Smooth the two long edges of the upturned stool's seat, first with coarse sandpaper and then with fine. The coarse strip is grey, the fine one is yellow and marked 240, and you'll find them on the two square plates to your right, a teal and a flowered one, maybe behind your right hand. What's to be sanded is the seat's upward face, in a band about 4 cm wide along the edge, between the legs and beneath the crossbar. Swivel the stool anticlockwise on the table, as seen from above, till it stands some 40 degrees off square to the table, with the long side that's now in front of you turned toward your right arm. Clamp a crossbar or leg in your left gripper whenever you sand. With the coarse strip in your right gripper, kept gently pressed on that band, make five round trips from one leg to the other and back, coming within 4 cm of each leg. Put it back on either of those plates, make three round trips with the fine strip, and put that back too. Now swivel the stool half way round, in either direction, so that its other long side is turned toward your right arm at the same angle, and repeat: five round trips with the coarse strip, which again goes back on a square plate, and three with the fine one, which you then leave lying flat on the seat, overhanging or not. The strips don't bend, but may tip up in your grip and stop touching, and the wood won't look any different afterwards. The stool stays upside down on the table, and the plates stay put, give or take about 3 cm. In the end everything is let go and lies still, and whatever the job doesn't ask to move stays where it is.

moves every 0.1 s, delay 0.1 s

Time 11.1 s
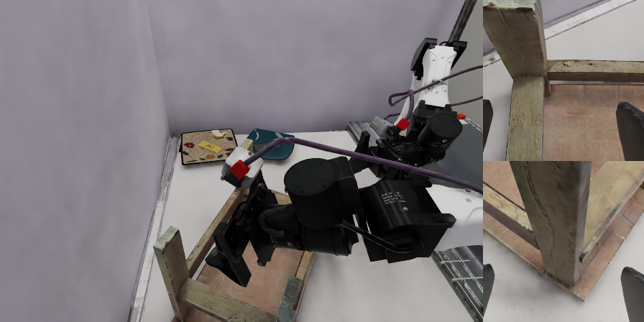C538 R559610367404524484483500599085 L489593322415535539541497591085

R501491498 L498485502500499504500
R500495500 L498484503500500504500
L498485502501500504500
L498487501501500504500
L498494500
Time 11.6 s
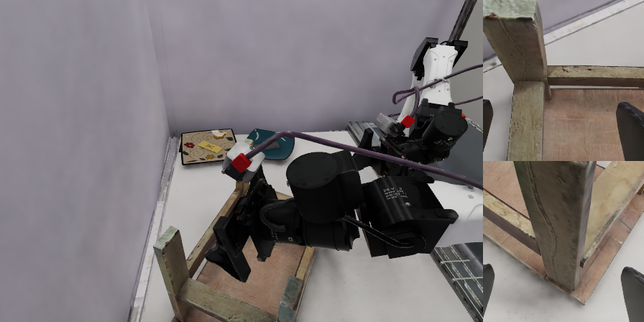C538 R559608367404522485485499599085 L489591322415534539541498591085

L499496500
L499496500
L499496500
L499497500
L499498500
hold
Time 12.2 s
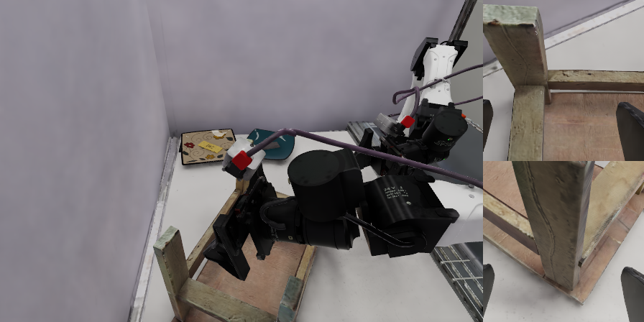C538 R559608367404522486485499599085 L489590322414532539541498591085

hold
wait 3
R495500498
R491500498
R478499495500502500493
R467497494499503500493
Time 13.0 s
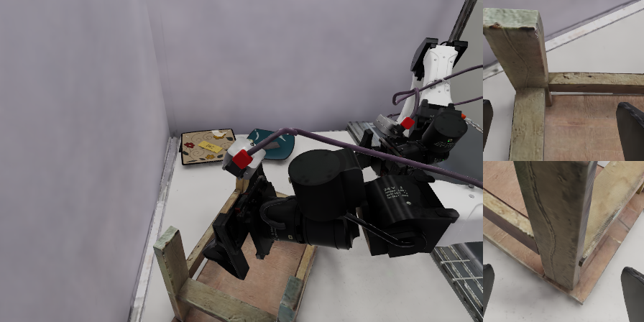C538 R559609366404523486485498599085 L488589322414532539541498591085

R459495493498504501491
R459495495498504501495
R466495494498502501494
R471493493497501501500
R479492495497500501500
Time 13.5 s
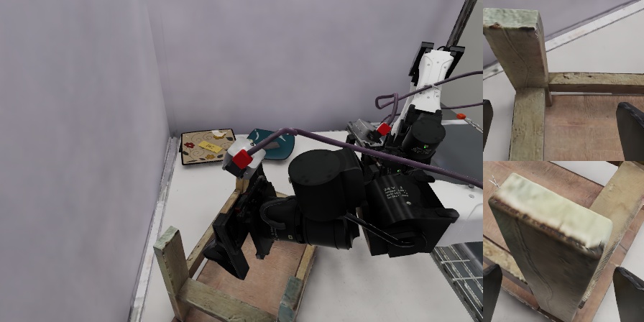C538 R546609364403523492491496599074 L488589322414532539541498591085

R484493496497500501500
R489494498497500501460
R492495498497500501460
R493495500497500501460
R494496499497499501460
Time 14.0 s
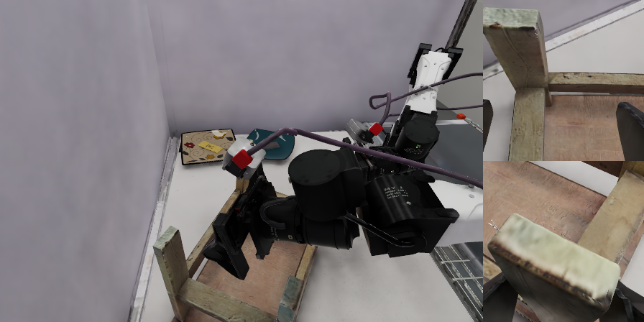C538 R543609364403523493492497600050 L488589322414532539541498591085

R494495499497499501460
R494495499497499501460
R499495503497500501490
R504494507496501501490
R516495513496502501490
R528495518496502501490
R535495520497501501490
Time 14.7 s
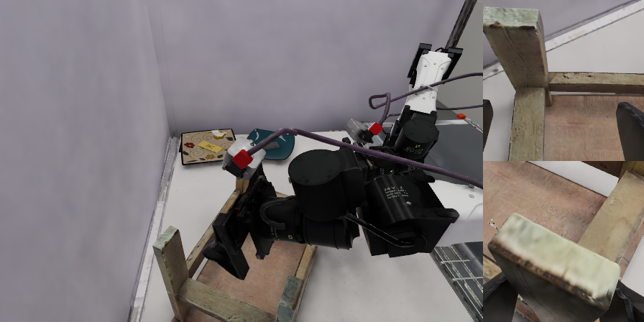C538 R543609364403523493492497600050 L488589322414532539541498591085

R539496521
R533496517500501501490
R527496513
R520496511
R516496509
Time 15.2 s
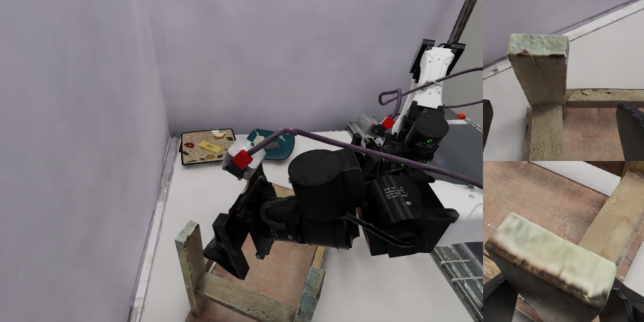C538 R550609368403523491490499600050 L488590322414532539541498591085

R514496509
R514496509
R514496509
R514496509
R512496508
R507496506
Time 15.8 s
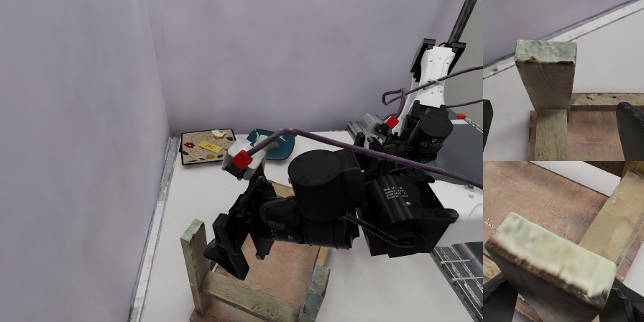C538 R553609369403523491490499600050 L488590322414532539541498591085

R501496504
R498496503
R498496503
R498496503
R498496503
R498496503
R498496503
R498496503
R498496503
R498496503
R498496502
R498496502500501500522 L497503501
R498496502500501500522 L493506503
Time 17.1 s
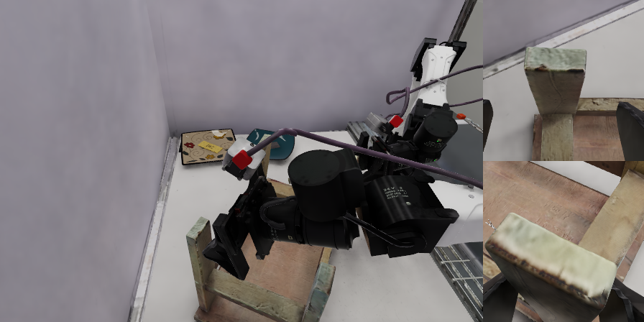C538 R555609369403523491491499600050 L488590322414532539541498591085

R498496502499501501521 L482515507500500500494
R499504495 L472524511500500500494
R495514488503492497500 L464529514500500500491
R491514486503490496500 L462529515500499501495
R490512485502488496500 L467518513500499503494
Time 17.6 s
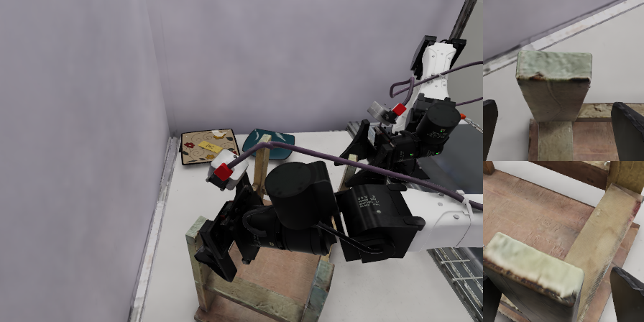C538 R554603373402519495495500600071 L483598325416535540542497591077

R489512485502488496500 L472506509500499505500
R493512485501489497500 L478496506500499506500
R497512485501491497500 L482493504500499506500
R499512486500492497500 L487493503500499505500
R500513487501493497500 L491495503500499504500
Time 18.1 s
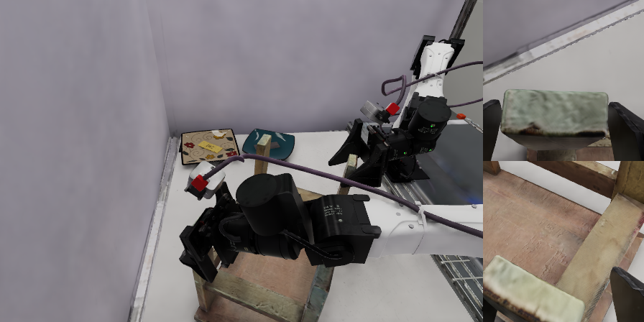C538 R551603372402520490490499599071 L476604328415535540542498591073

R500513487500493497500 L492496503500499503460
R500513488500493497500 L493496503501499503460
R500513489500494497500 L493496502501499503460
R500512492501496498500 L492496501501499503460
R500509496501497498500 L492496501501499503460
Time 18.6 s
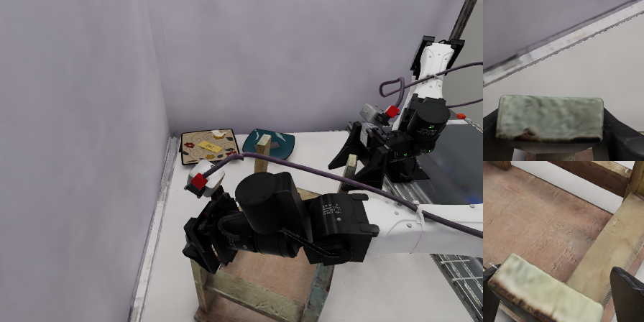C538 R551605369403521486485500599071 L476604328415535540542498591048

R501506499 L493496500501499503460
R501503501 L494496500501499503490
R501502503 L496496499
R501501503 L496496499
R500500503 L496497499
